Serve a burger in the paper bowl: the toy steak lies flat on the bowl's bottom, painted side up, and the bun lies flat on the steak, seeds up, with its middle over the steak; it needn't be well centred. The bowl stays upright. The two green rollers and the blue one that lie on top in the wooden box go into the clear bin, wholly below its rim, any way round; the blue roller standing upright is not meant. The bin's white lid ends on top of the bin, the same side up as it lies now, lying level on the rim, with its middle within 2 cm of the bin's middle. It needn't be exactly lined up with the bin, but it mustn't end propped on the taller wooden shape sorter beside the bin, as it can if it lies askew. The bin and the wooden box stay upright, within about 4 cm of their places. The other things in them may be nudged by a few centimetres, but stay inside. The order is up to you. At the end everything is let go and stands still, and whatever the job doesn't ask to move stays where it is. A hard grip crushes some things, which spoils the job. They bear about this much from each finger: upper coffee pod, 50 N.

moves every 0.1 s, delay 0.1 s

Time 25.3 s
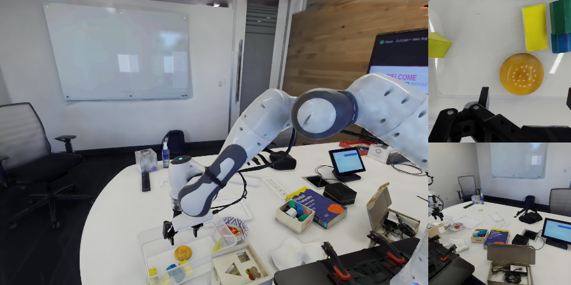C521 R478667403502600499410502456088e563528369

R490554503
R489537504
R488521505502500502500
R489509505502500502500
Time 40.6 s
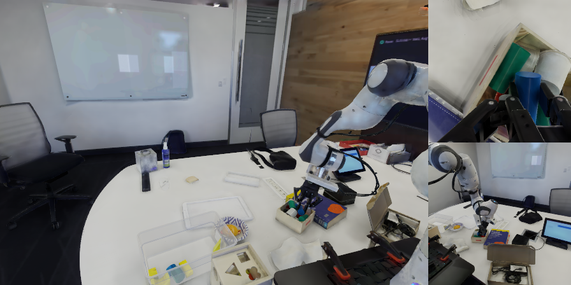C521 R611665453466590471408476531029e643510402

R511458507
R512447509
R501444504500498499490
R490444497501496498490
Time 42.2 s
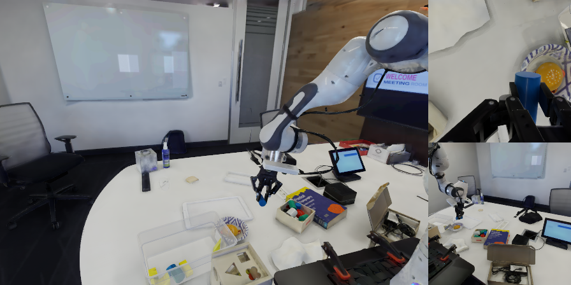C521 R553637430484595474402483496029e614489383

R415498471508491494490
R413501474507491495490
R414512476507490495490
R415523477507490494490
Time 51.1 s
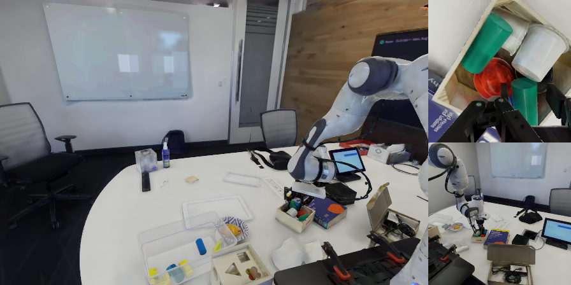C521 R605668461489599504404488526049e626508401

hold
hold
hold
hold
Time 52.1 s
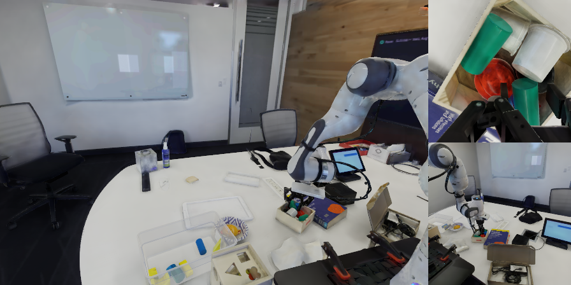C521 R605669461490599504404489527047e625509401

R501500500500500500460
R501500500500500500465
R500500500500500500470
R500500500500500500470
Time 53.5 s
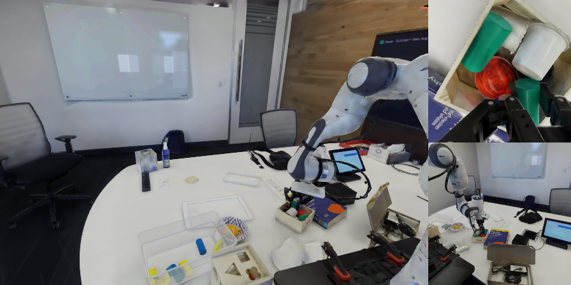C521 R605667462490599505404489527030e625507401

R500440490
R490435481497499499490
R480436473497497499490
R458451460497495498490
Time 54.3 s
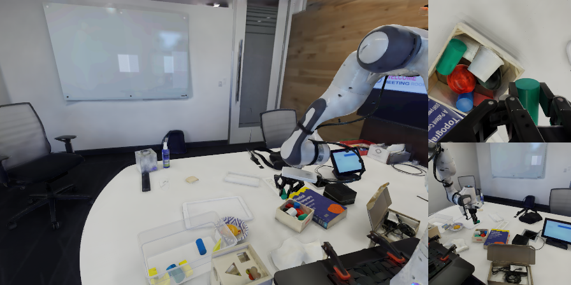C521 R585647454490599504403490520029e616492387

R424492449497492496490
R426492451497492496490
R427491454498493496490
R425491457498493495490
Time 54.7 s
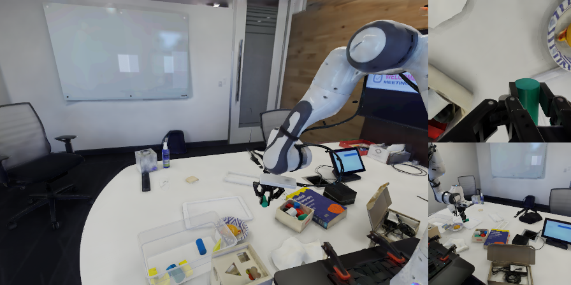C521 R559647439493600501401493512029e602491381

R424493458498493495490
R422495459498492495490
R421498461498492496490
R421501462498492496490
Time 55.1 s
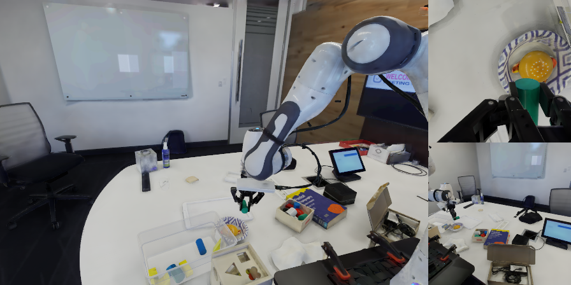C521 R535644426496600500400496504029e591492373

R420503463498492496490
R419507463498492495490
R417509463498492495490
R418521464498492495490
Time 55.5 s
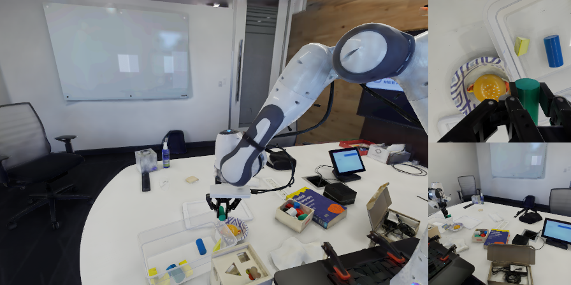C521 R511644414499600498400498495029e581497368

R419531464498492496490
R430547470498493496490
R441558475497494496490
R460566486498496497490
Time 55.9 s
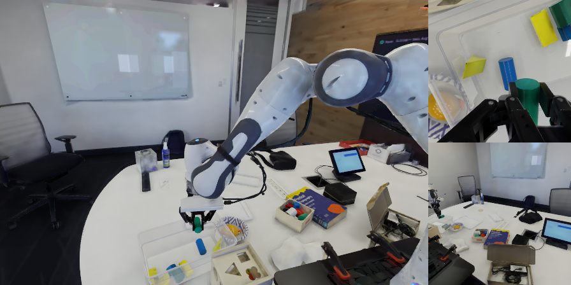C521 R489651403502600498401502487029e569509364

R475569493498498498490
R486562498
R490553500
R490533500
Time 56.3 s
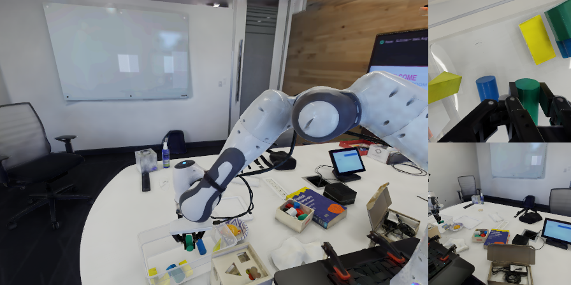C521 R483670400505600497401504485029e562526365

R490516500
R491504500
R493498499
R496498498
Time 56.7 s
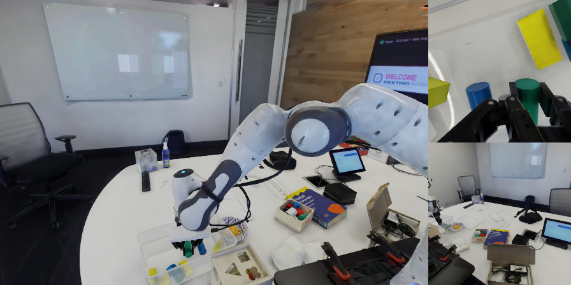C521 R482676401504600497401504485029e560534366

R500500496
R502501495
R503502495
R502501497
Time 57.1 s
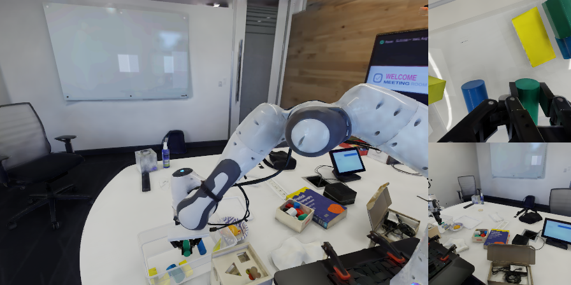C521 R481676401504600497401503485029e560534366

R501500499
R501500500
hold
hold
R500499500500500500514
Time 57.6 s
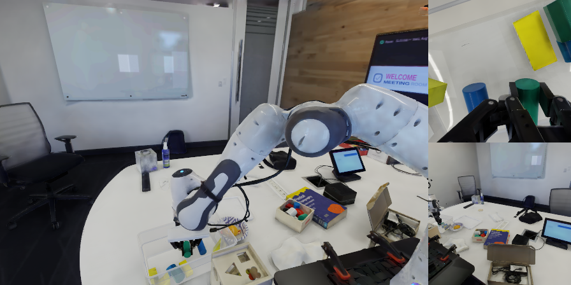C521 R481676400504600496401504485029e560534366

R500499500500500500512
R501486501500500500512
R502472502500500500505
R515451507498498501539
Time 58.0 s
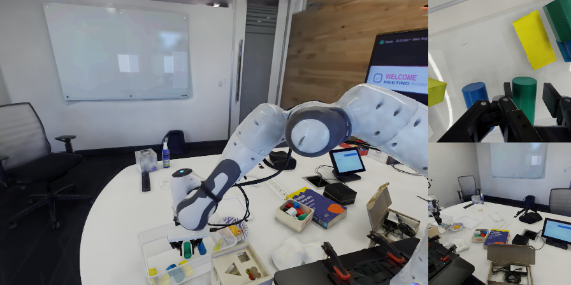C521 R481676400504600497401504485041e561533366

R528434511497495502539
R550425515495492502539
R567422517494490502530
R582429517493488503520
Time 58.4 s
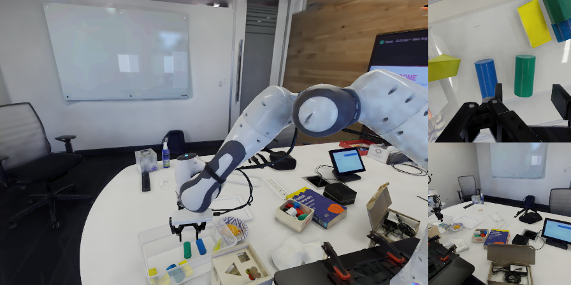C521 R484661407502600495402501481065e566522369

R590438516493488503511
R596454516494488504500
R597466517494488504500
R597479518495488505500
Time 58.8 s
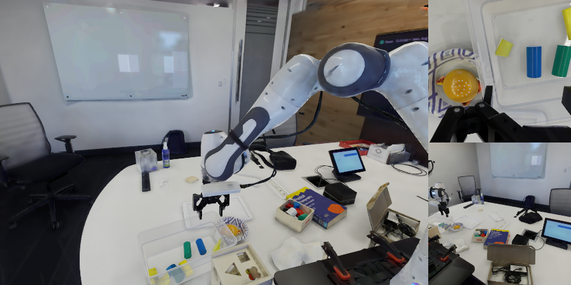C521 R506645416500599488404497471080e581503376

R595487519496488506500
R592491521496489506500
R590493522496489506500
R588492524497489506500
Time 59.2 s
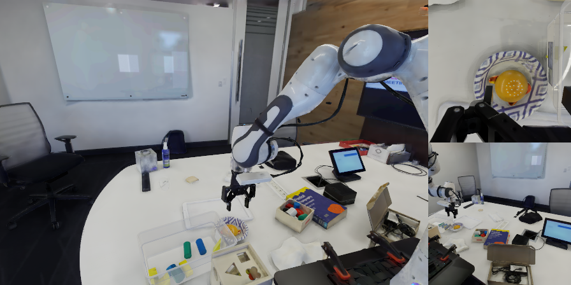C521 R534643425498598482408491461080e597495381

R586492525497489507500
R585492525497489506500
R585492524496489506500
R584492524496489505500
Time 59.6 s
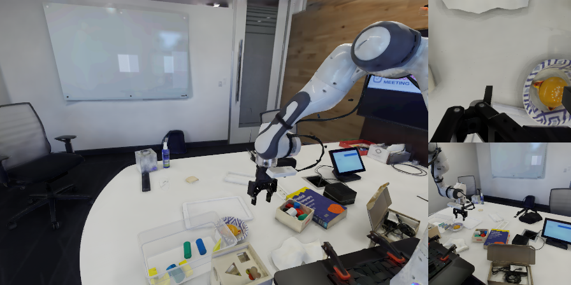C521 R560643435496597477413485452080e610492386

R583492524496489505500
R582493525496489505500
R581494528496489505500
R579497530496489505500
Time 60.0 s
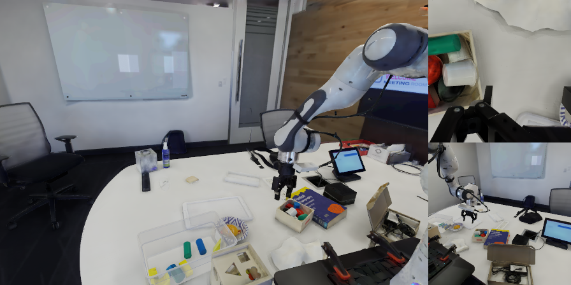C521 R586643443493596472419478445080e623492389

R576500531497489504500
R562514524497491504500
R549527516498492503500
R529541504498494501500
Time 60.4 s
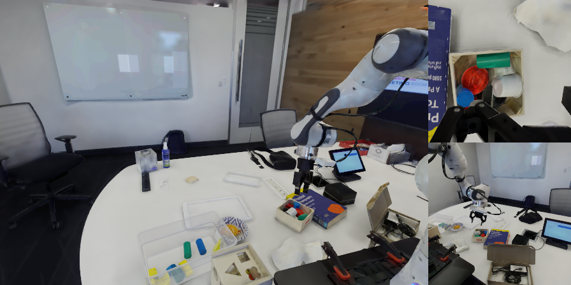C521 R609642451491594468425472440080e632494392

R515549496499495500500
R505538496500496499500
R501525501502497499500
R502511505503498499500
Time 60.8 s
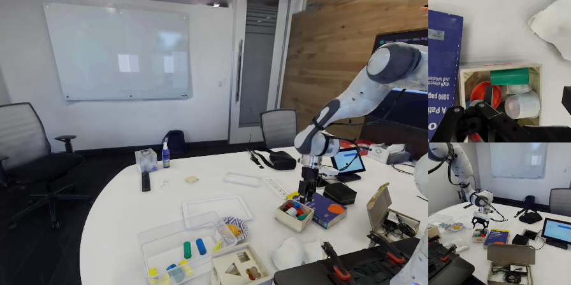C521 R613653449491593464428469438080e635501397

R503503508503498499500
R504501507503498499500
R504501506503498499500
R504502504503498499500
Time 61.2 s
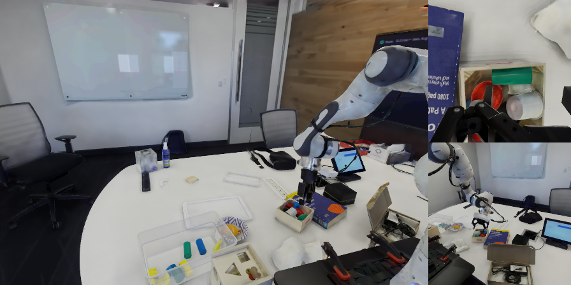C521 R613655450491593464428469438080e635502398

R503502501
R502501499
R501501497
R501500497
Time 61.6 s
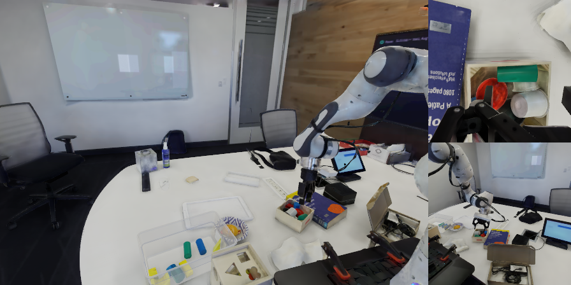C521 R614655451492594466429471436080e634502398

R501500497
R501499497
R501499498
hold
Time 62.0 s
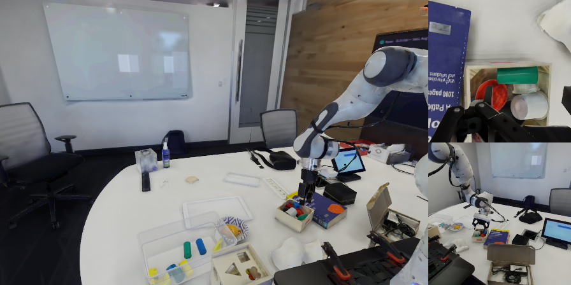C521 R614656450492594466429471436080e634502398

R500498500
R500498500
R500498500
R499506500501501498500
R497514499502501496500
R497521497502501496500
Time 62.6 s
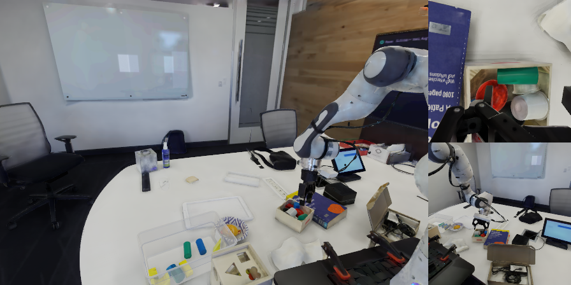C521 R614656450493594467429472435080e634503398

R496526494501502497500
R496530493500502498500
R497531494500503498500
R498531495500503498500
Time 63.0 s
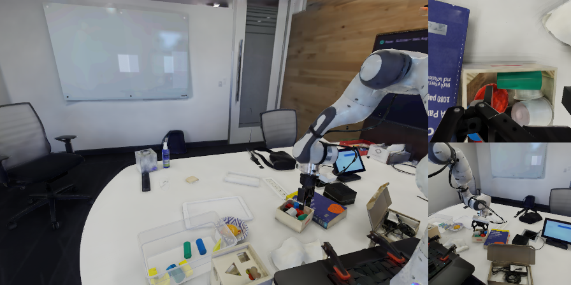C521 R613661448494595469429474434080e633505399

R498529495500503498500
R497522497500503498500
R498515499500503498500
R498509501500503498500
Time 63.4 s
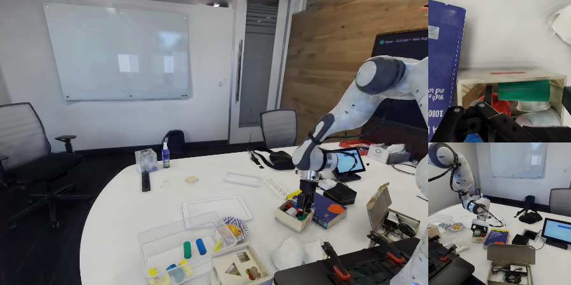C521 R613667446494595469429474434080e632508401

R498506503499503498500
R498506503499503498500
R498506502499503498500
R498506503
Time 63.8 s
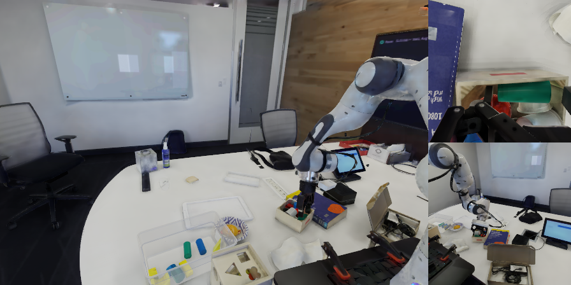C521 R613668446495595469428475435080e632509402

R499505503
R499504503
R500502502
hold
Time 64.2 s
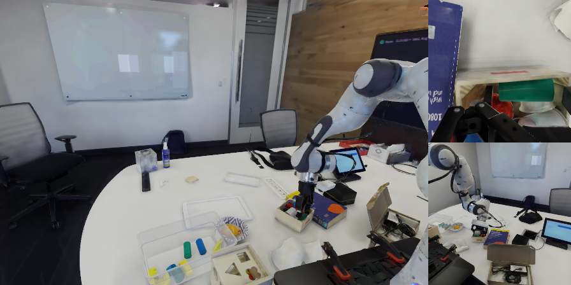C521 R613669447495595469427476436080e631510402

hold
R501498498
R500498498
R500498498
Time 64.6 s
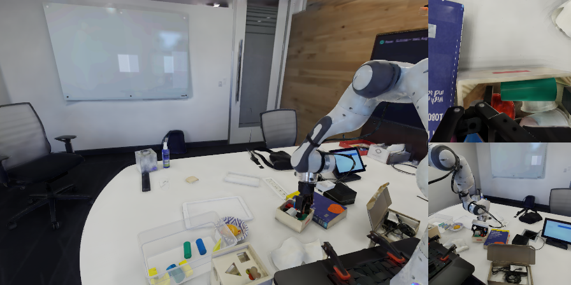C521 R613670447495595468427475437080e631511403

R500498499
R500498499
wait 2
R500498499500499501460
R500498499500499501460
R500498499500499501460
